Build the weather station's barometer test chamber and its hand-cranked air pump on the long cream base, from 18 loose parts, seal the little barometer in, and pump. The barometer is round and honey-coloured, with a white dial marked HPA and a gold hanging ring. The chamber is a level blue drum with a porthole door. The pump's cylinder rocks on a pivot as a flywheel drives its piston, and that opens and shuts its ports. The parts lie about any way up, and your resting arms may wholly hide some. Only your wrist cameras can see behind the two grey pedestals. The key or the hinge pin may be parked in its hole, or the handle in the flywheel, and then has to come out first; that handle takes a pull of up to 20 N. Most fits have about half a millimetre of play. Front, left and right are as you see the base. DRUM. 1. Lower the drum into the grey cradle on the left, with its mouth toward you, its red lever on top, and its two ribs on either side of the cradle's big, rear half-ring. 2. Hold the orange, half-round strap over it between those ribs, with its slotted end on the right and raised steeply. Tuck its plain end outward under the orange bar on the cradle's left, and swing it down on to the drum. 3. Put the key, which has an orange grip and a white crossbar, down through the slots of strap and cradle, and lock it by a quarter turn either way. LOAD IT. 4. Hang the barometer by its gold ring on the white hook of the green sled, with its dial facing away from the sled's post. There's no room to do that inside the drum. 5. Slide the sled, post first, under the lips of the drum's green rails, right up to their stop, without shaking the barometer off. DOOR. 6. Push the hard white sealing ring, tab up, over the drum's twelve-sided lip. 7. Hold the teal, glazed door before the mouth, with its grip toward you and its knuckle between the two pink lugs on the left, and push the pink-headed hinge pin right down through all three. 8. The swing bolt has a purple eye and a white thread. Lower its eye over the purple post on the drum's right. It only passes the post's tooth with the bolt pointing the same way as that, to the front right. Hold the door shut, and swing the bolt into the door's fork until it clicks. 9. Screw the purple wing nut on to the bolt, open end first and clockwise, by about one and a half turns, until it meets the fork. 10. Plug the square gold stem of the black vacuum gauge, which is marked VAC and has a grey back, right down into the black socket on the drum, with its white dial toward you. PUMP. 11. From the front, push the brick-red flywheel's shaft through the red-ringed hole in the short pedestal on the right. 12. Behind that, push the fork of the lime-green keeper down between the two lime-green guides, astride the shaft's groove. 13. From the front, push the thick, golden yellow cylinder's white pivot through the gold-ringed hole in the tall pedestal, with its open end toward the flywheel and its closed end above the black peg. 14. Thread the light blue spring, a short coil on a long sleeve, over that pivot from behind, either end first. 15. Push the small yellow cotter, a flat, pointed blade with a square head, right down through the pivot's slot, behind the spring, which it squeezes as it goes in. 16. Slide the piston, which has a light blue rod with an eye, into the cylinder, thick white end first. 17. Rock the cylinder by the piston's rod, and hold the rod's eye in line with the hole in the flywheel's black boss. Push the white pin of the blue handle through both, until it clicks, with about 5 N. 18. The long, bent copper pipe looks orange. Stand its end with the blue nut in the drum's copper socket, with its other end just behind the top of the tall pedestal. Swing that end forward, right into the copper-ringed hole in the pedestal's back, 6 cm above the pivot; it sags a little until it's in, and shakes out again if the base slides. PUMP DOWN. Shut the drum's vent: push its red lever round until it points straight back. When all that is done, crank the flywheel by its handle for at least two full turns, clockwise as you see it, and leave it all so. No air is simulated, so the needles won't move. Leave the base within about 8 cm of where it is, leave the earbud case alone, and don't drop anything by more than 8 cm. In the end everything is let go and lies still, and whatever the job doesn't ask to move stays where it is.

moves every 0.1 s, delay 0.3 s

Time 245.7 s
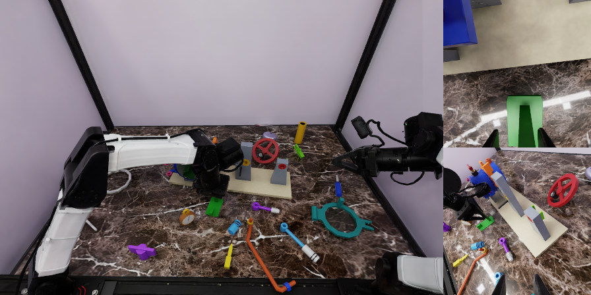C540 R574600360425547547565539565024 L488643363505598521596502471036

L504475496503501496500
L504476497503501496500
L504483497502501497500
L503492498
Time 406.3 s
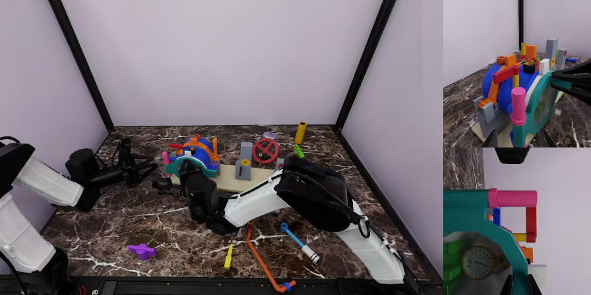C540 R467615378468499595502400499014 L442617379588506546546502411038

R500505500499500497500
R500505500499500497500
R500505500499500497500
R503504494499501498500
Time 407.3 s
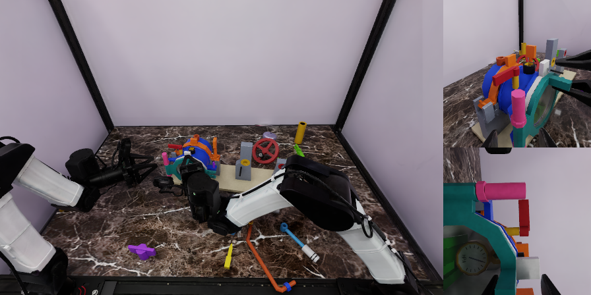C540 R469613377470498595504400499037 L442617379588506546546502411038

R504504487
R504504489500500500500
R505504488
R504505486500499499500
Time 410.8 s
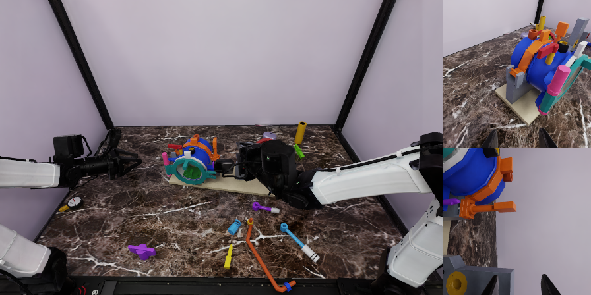C540 R512605378452523585502404527037 L424618384581532550556485419038

R521534488477493501505 L492482478490503497500
R525533485476494503500 L493476474490503496500
R524534480474494504500 L494474469488504495500
R529540475470494505500 L493469462487503493500
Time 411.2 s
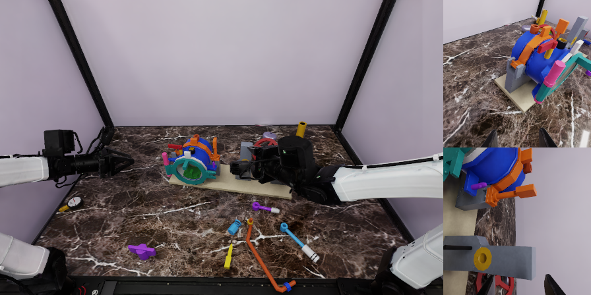C540 R521609377448534578503409541044 L420615381580537548557479421038

R533538473468495506500 L494464458487502492500
R530536469467495508500 L499464454487502491500
R526537465466495509500 L502464453486503490500
R523537462465495509500 L505472464489503491500
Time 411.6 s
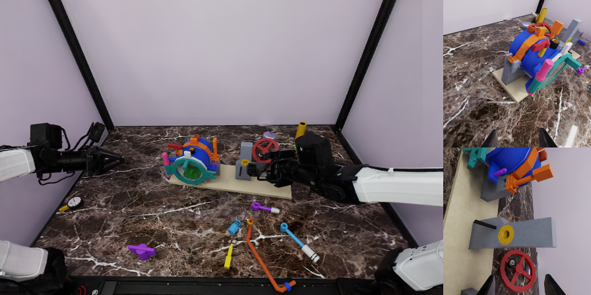C540 R530613373443543570508418557044 L416609375579540546558472424038

R521537460465496510500 L506481474492503491500
R518535459465497511500 L508488482494503492500
R517533458465497512500 L507488487497503493500
R514530459465498513500 L505487490499502493500
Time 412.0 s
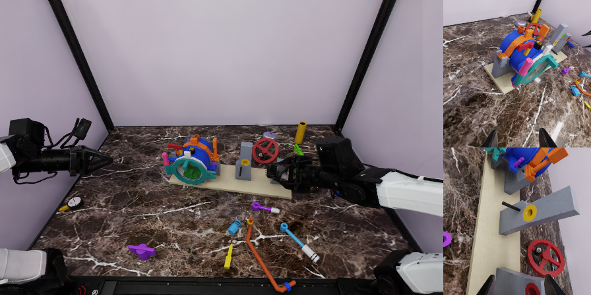C540 R539618365437552558514434574044 L415603366580542543558464427038

R512527460466498514500 L505486492499502494500
R509526461466499515500 L504487493500502495500
R507525462466499516500 L503489495501502496500
R505526468466499516500 L502493497
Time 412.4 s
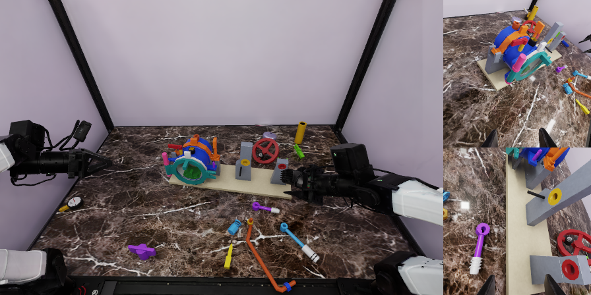C540 R545624356431556547522455586044 L416603364582541540556460428038

R503526474467499517500 L501497499
R499532487472499515500
R495534496477498512500
R493532503483498509500
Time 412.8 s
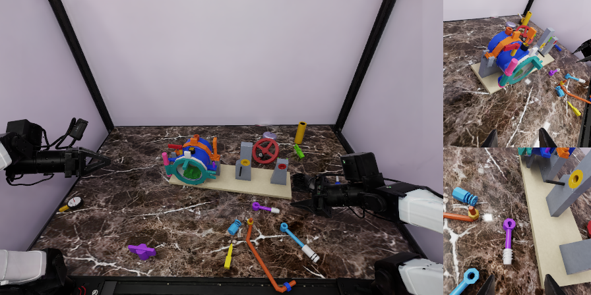C540 R548628349425555537529477593044 L416600363584538539553458426038

R493521506490498508500
R494513507495499507500
R495510507497499507500
R496513504495499505500
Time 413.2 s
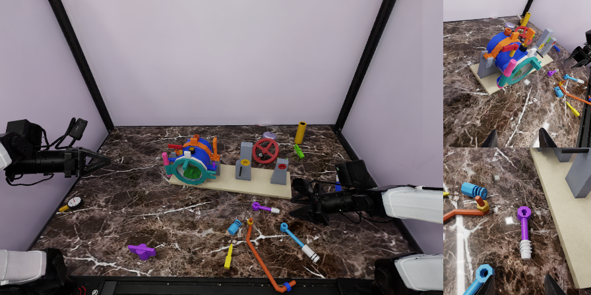C540 R548640349422556526530497595044 L417600363584538539553458426038

R497514502494499504500
R497512501494499504500
R498512500494499504500
R498513499494499504500
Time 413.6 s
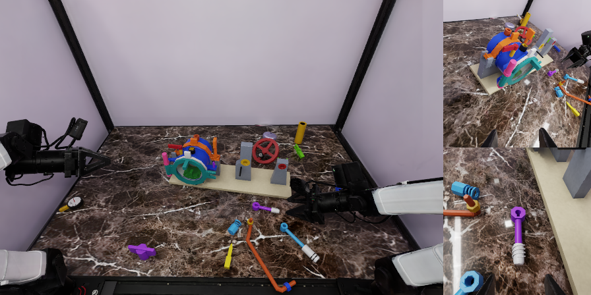C540 R547642352420554528530495595044 L417600363584538539553458426038

R498513498493499504500
R499511496493499504500
R499508495493499504500
R499506494493499504500
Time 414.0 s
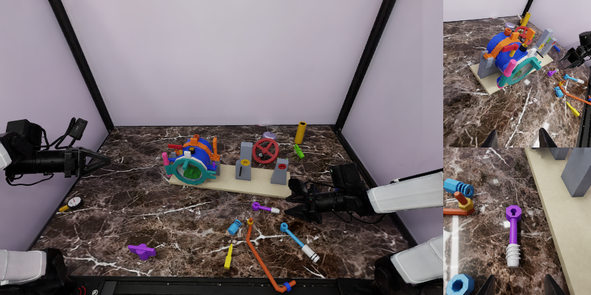C540 R546644354420553528530494595044 L417600363584538539553458426038

R499507494492499503500
R500507493492499503500
R500508493492499503500
R500507493492499503500
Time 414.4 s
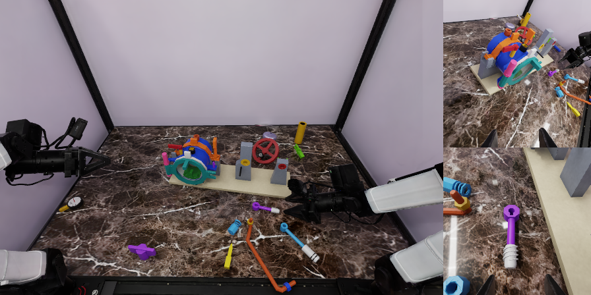C540 R546645355420552529530493595044 L416600363584538539553459426038

R499504495494499502500
R499501496497499501500
R499500498
hold
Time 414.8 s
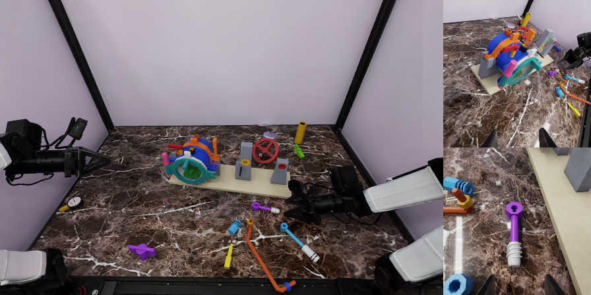C540 R546646353418552525529500596044 L416600363584538539553459426038

hold
hold
hold
hold
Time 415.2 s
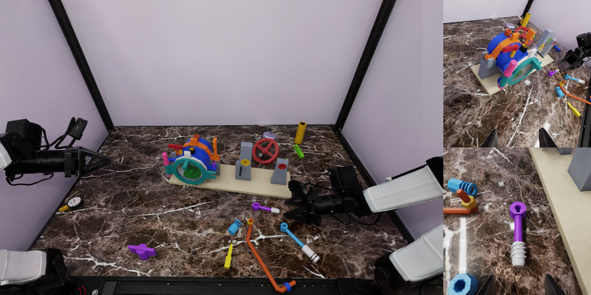C540 R546647352418552524529501596044 L416600363584538539553459426038

R500499502
R500499502
R499499503
R497499505503500500500
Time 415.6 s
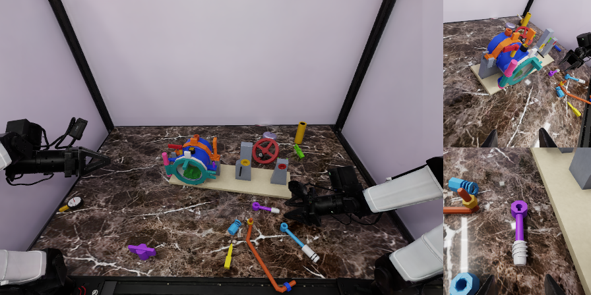C540 R546647352418552524529502596044 L416600363584538540554459426038

R496499505503500500500
R496500506503501500500
R495501506
R495501505
R495502505
R496503505
R496503505
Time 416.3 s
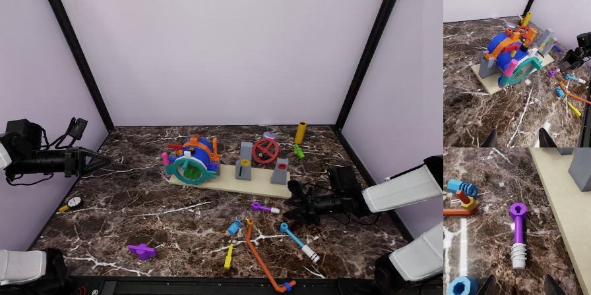C540 R545647353418551524529502596044 L416600363584538540554459426038

R496504505
R496503505
R496503505
R496503505
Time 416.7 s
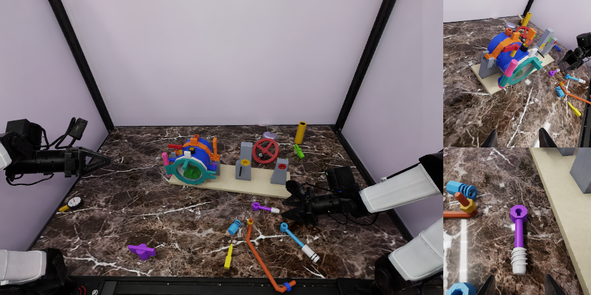C540 R544647353417551524529502596044 L416600363584538539553459426038

R496503506502502499500
R496504505502502499500
R496504506502502499500
R496503506503501499500
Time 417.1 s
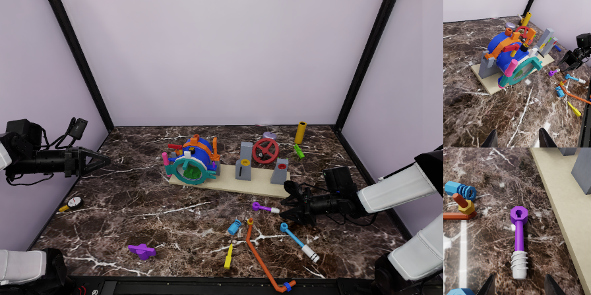C540 R542648353418551524529502596044 L416600363584538539553459426038

R496503506503501499500
R495503506503501499500
R495502506503502499500
R495502506503502499500
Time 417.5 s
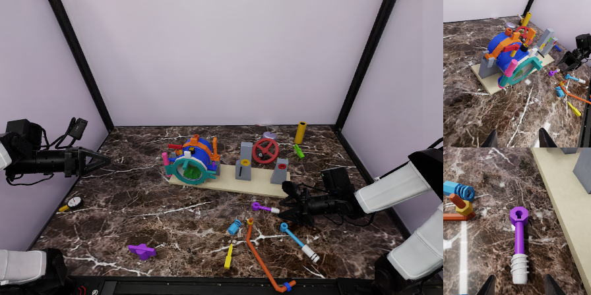C540 R541649354418552523529502596044 L416600363584538539553459426038

R495501507503502499500
R496502507503502499500
R496503507503502499500
R495502507503501499500
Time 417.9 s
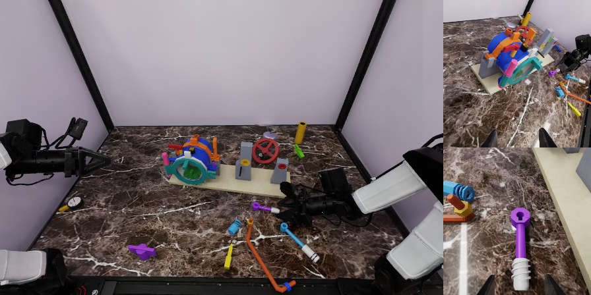C540 R540650354418552523529502596044 L416600363584538539553459426038

R495502506
R495502506502501499500
R495502506
R496501507
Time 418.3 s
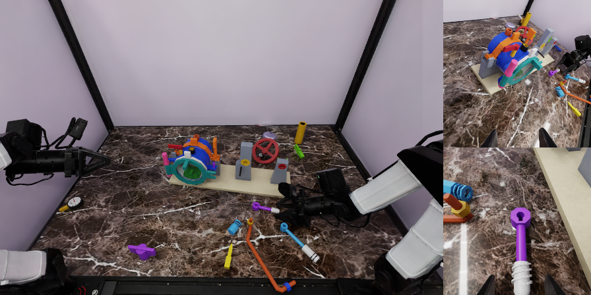C540 R539651353418552523528503596044 L416600363584538539553459426038

R497499507503502500500
R498499507502502499500
R498499507502502499500
R498499506503501499500
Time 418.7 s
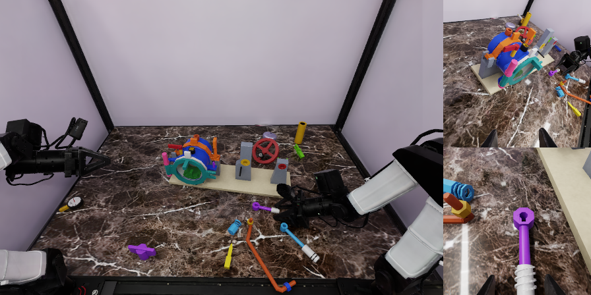C540 R538652353418552522528503596044 L416600363584538539553459426038

R498500506503501499500
R499500506
R499499505
R500499503
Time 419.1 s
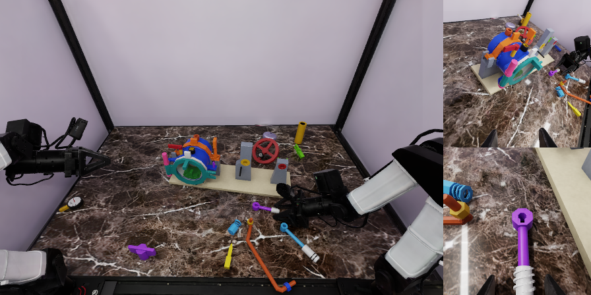C540 R538652354418552523529503596044 L416600363584538539553459426038

hold
hold
R500499500500500501460
R499499500500500501460
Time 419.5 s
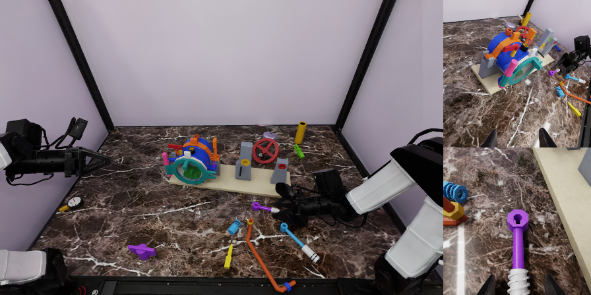C540 R538652355419553525530501596044 L416600363584538539553459426038

R500499500500500501472
R500500499500500500484
R500501498499500500484
R500501498499500500484
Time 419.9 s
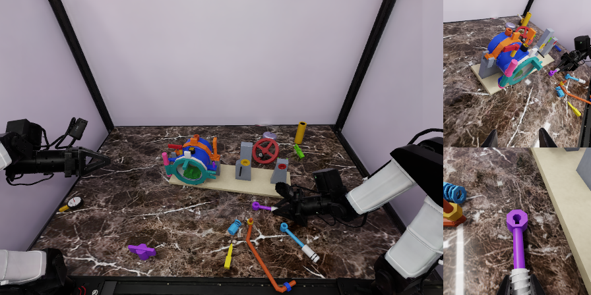C540 R538651355419552525530501595018 L416600363584538539553459426038

hold
hold
hold
hold
R500492499
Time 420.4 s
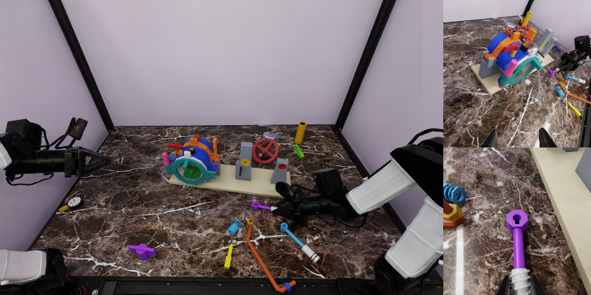C540 R538651355419552525530501595018 L416600363584538539553459426038

R500483500
R500470499
R500460500500501499490
R500457492498507495490
R501461482494512491490
R497466487491518489490
R495469500490524489490
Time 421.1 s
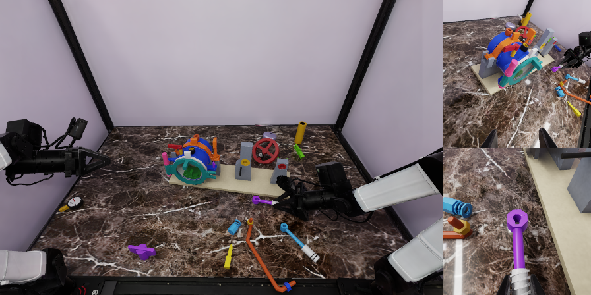C540 R537638355418550529531496595018 L416600363584538539554459426038

R489470519491529490490
R484469529492533491490
R478466535495534495490
R474464538498534498490
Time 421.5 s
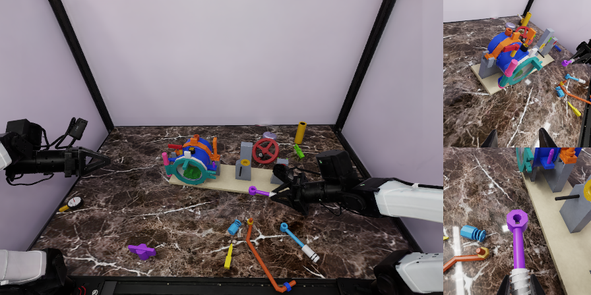C540 R531625353425555536542497591018 L416600363584538539554459426038

R473475537500532501490
R473483534501529503490
R476488532502525504490
R473493532504522506490
